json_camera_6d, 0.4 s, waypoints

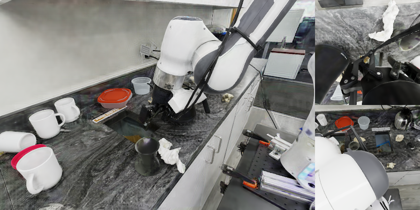R -11 71 547, -24 80 55, -71 25 -66, 87. Camera 401, -4 -87 -50
{"arm": {"position": [-0.011, 0.071, 0.547], "rotation": [0.668, 0.548, -0.503, -0.705, 0.249, -0.664], "gripper": 0.087}}

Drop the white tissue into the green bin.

{"arm": {"position": [0.080, 0.104, 0.442], "rotation": [0.621, 0.586, -0.521, -0.726, 0.179, -0.663], "gripper": 0.087}}
